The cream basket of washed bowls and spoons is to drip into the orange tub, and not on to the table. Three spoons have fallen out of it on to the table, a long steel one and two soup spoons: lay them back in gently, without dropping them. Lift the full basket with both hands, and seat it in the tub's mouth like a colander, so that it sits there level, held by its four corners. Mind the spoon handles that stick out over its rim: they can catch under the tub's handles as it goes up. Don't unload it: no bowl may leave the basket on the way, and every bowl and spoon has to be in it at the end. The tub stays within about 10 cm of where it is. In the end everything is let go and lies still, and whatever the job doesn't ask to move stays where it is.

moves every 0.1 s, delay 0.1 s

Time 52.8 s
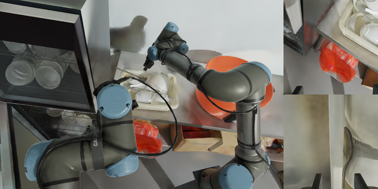C555 R532700447464592486497484401044 L499650331501592540586479546088

L512515531501491491500
L517520539501488489500
L522525544501486487500
L526530548500485484500
L530535548499484482500
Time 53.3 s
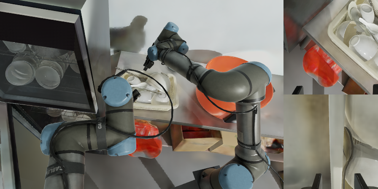C555 R532700447464592486497484401044 L507659349510590543570463561088

L534540547498482481500
L538544543497482481500
L540547538496482481500
L541548532495483481500
L541548526494484482500
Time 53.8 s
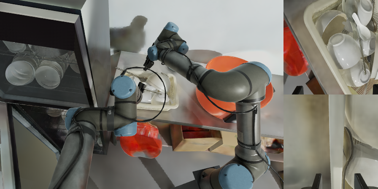C555 R532700447464592486497484401044 L521676367523587544541451577088

L539546520494485482500
L536543513493487484500
L532539508493488486500
L527532505494491489500
L521524502496493492500
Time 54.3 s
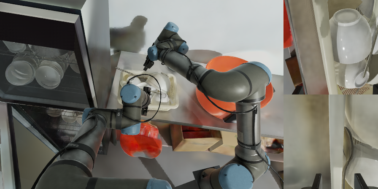C555 R532700447464592486497484401044 L538696375536584542510452587088

L513515501498496495500
L506507500499498498500
L502502500
hold
hold
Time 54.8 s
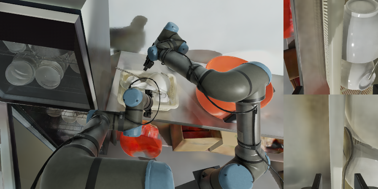C555 R532700447464592486497484401044 L542701375538583541503454589088

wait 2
R498505499 L503505503500500500460
R496511498 L505510505500500500460
R494515498 L507513507500500500460
R494516498 L506513507500500500473
R494515498 L506513507500500500488
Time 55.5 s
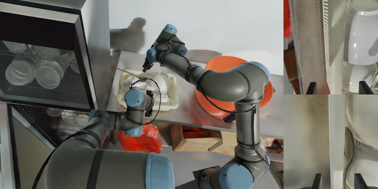C555 R530704447464592486497484401044 L544704377538583541503455589053

R494515497 L506513507
R495514497 L506512506
R495514498 L506511506
R497510499 L504509504
R497509499 L504508504
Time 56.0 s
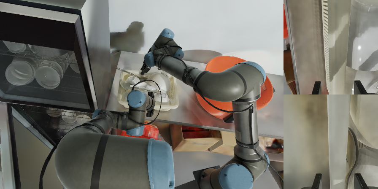C555 R528710446464592486497484401044 L546710379538583541503455589046

R497508498 L503507504
R497508498 L503506504
R498507499 L503505504
R498507499 L503505503
R498505499 L502504502
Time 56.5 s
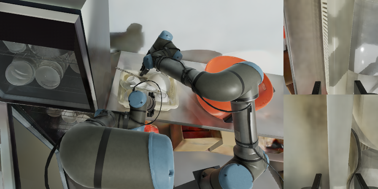C555 R527713445464592486497484401044 L548713381538583541503455589046

R499502499500500500460 L500501501500500500460
R501499500500500500460 L500499500500500500460
R501499500500500500460 L500499500500500500460
R501499500500500500475 L500499501500500500470
R500499500500500500479 L500499501500500500479
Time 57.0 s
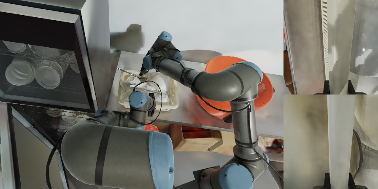C555 R526714445464592486497484401021 L548714381538583541503455589022

R500499500500500500479 L500499501500500500479
R500499500500500500479 L500499501501500500479
hold
R500494500 L500493501
R500488500 L500487501
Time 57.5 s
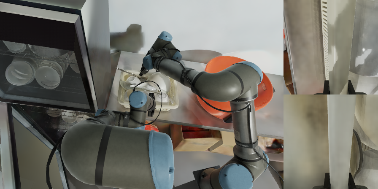C555 R526714445464592486497484401021 L548713381538583541503455589022

R500482500 L500482501
R499479501 L500481502
R499485501 L500487502
R499491501 L500493502
R500496500 L500497502
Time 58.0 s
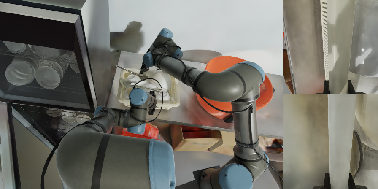C555 R526709445464592486497484401021 L548708381538583541503455589022

R500496500 L500497501
R500497500 L500498501
R500498500
R500498500
R500498500
R500498500
R500498500
R500498500
R500498500
R500498500
R500498500
R500498500
R500492500 L500493501
R500486500 L500487501
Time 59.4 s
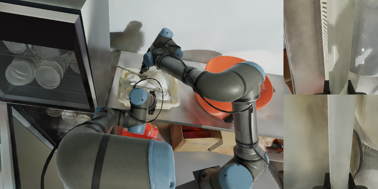C555 R526709445464592486497484401021 L548708381538583541503455589022

R500481500 L500482501
R500480500 L501481501
R501481500 L501482501
R501481500 L501482501
R502482500 L501483501
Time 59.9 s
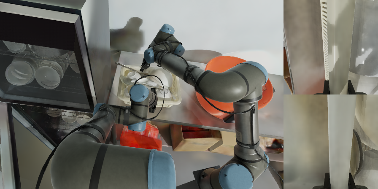C555 R527701445464592486497484401021 L548700381538583541503455589022

R502481500 L501482501
R503481500 L502482501
R502481501 L501483501
R503482501500501501490 L502483501500501500490
R503482501 L502483501
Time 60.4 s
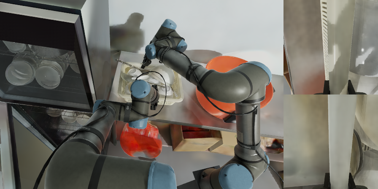C555 R528695445464592486497484401021 L549694381538583541503455589022

R505481500 L503482501
R504480500 L503482501
R504481500 L503483501
R504482500500501500490 L503484501
R505482500 L503484501501501500490
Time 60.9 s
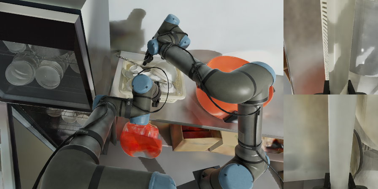C555 R530687445464592486497484401021 L550686381539583540504455589022

R506481500 L504483501
R507481501501501501490 L504483501
R507482500 L505483501
R507483501500502500490 L505484501500501500490
R508484500 L505484501
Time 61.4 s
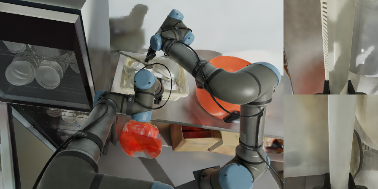C555 R532681445463592487495484401021 L552680381539583540505455589022

R508483501 L505484501
R509483500 L506484500501501500490
R508483501501501501490 L506485501
R509484500 L506486500501502500490
R510485501501502501490 L507486501
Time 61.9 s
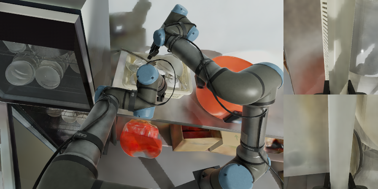C555 R536675446463592488493484402021 L555674381540583539506455589022

R511485500 L508486500500502500490
R511484501500502500490 L508485501
R509485500 L507487500500502500490
R510486500 L507488501
R512486500500502501490 L508488500
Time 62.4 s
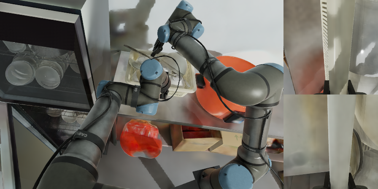C555 R540669446463592488491484402021 L558668381541583538509455589022

R513486501 L509488501501501500490
R513486501 L509488501501502500490
R512487501500502500490 L509489501
R513487501 L509489500500502500490
R513488500 L510491500
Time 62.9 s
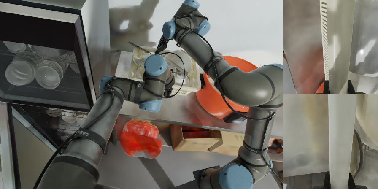C555 R546664447463592489489484402021 L562663381542583537511455588022

R514488501501502500490 L510491500500502500490
R515488501 L510492501
R514489501501503500490 L509492501500502500490
R514490500 L510493500500502499490
R514490501500502501490 L510493500
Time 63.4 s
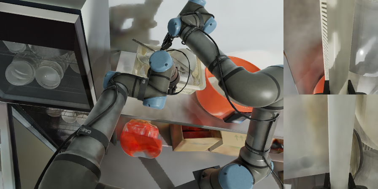C555 R552660447463592491486484402021 L566659381543583536513455588022

R515491501 L511493500500502500490
R516490501500502501490 L511493501500502500490
R514490501 L510494501
R515491501501503500490 L511495500500502500490
R515492501 L511495500500502500490
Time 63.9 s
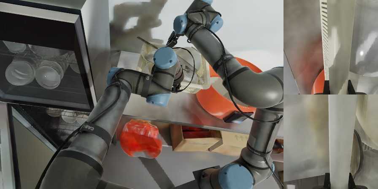C555 R559657448462592491483484403021 L571656381544582535515454588022

R516492501500503500490 L511495500500503500490
R516492501 L511495501
R515492501500502500490 L511495501500502500490
R515492500 L511496500500502500490
R515493500501502500490 L511496500
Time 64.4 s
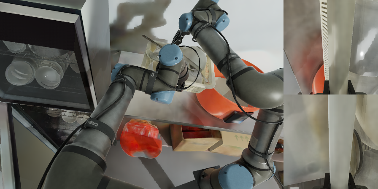C555 R566655448462592492480484403021 L575654381545582534518454587022

R517494500501502501490 L512497500500502500490
R517494501501503501490 L512497501500502500490
R516494501 L511497501500503500490
R515494501500502500490 L511497501
R515494500500502500490 L511497500500502500490
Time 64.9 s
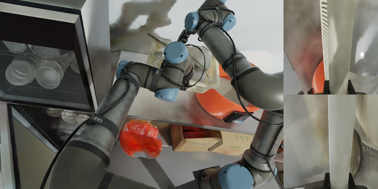C555 R573653448461592494477484404021 L580652381546583532521455587022

R516494500 L512497501500502500490
R517494500501503500490 L512497501
R517495501 L511498501500502500490
R516495500500503500490 L511498500500502500490
R516496500 L511499501500503500490
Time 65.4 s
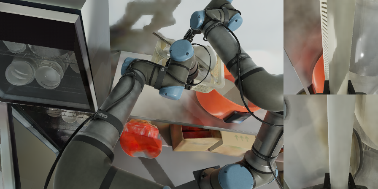C555 R580652449462592495474484405021 L585651381547583531524454586022

R517496500500502500490 L512499501
R517496501501502501490 L512499501500502500490
R516495500501503501490 L511498501500502500490
R516496500 L511499501
R516496500500502500490 L512499500500503500490
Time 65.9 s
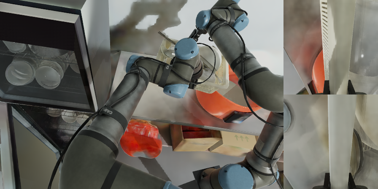C555 R587651449461592497470484406021 L590650382548583529527455585022

R517497500 L512500501
R517497501500502500490 L511499501500503500490
R516497501500502500490 L511500501
R516498500500503500490 L511500501500502500490
R517497500 L512500500
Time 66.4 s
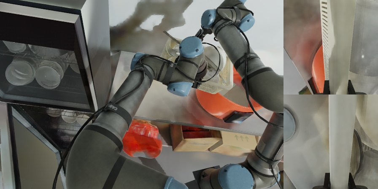C555 R594651450461592497468484407021 L595650382549583527530455584022

R517497500501503500490 L512500501500502500490
R517497500 L512500501500502500490
R517498501501503500490 L512500501500503500490
R516498500 L512500501
R516498500500502500490 L512500501500503500490
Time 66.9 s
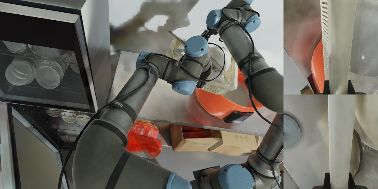C555 R602651450461592499464484408021 L601649382550583526532455583022

R516498500500502500490 L513500501
R517498500500503500490 L512500501500503500490
R516498500 L512500501
R517498500500502501490 L511500501500502500490
R517498500500502501490 L512500501500502500490
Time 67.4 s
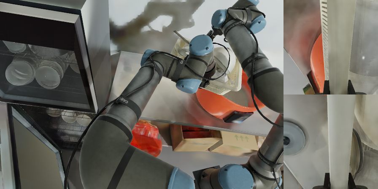C555 R609651450461592500461484409021 L606649383551583524535455582022

R517498500 L511501501
R516499500500502500490 L512501501500502500490
R516499500500502500490 L512501501500502500490
R516499501501503500490 L512501502500503500490
R516500501 L512501502
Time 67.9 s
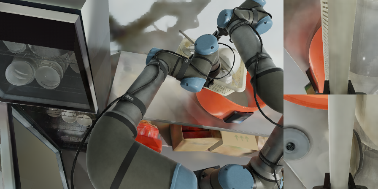C555 R617650450461592502458484410021 L611649383552583522538455581022

R516500500500502500490 L512500501500503500490
R517498500500502500490 L512499501
R516499500500503500490 L511500501500502500490
R516500500 L512501501500502500490
R517500500500502500490 L511501501
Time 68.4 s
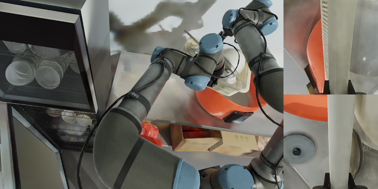C555 R625650450461592503455484412021 L617649383552583520541455579022

R517499500500502500490 L512500501500503500490
R517499501 L511500502
R516500501500502500490 L512501502500503500490
R516500500500502500490 L512501501
R517500500500503500490 L512501501500502500490
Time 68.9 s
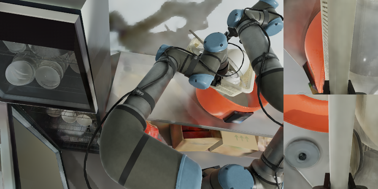C555 R632650451461592504453484413021 L621649384553583518543455578022

R517500500 L512500501500502500490
R517500500500503500490 L512500502
R516500500 L512500501500502500490
R517500500500503500490 L512500501500502499490
R517499500 L512500501500503499490
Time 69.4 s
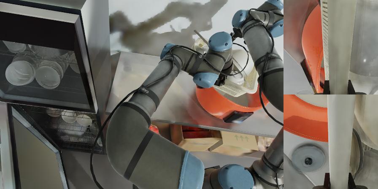C555 R639650451462592506449484415021 L627649384553583517546455577022

R517500500500502500490 L512501502
R517500500500502500490 L512501502500503500490
R516500500500503501490 L512501501
R516499500 L511500501500502500490
R516499500500502501490 L512500501500502500490
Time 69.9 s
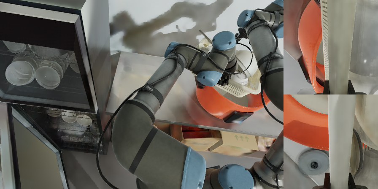C555 R646650451462592507446484417021 L632649385554583515548455575022

R517499500500502500490 L512500502
R517500500 L512501502500503500490
R516500500500502500490 L512501501
R516500500500502500490 L511501502500503500490
R517500500500503500490 L512500502
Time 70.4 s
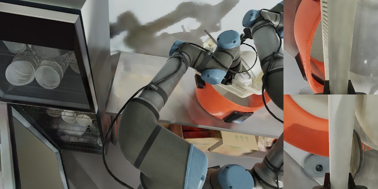C555 R654650451462592508444484419021 L637649385555583513551455573022

R517500500 L512500502500502500490
R517500500500503500490 L512501501501502500490
R516500500 L511501501
R516500500500502500490 L512501501500502500490
R517499500500502500490 L513500502500502500490
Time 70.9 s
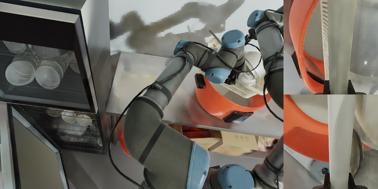C555 R661650451462592510441484421021 L642650386555583512553455571022

R517500500 L513500501500503500490
R517500500500503500490 L512501501
R516500500 L512501501500502500490
R516500500500503500490 L512500501500502500490
R517499500 L512500502500503500490
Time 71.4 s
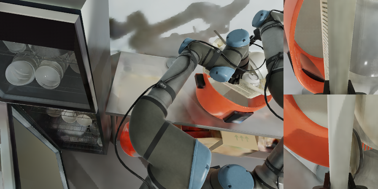C555 R668650451463592511439484423021 L647649387555583510555455570022

R517500500500502500490 L512501501
R517499500500502500490 L512501501500502500490
R516500499 L512501501500502500490
R511500500 L508500501
R509500500501502500490 L507501501
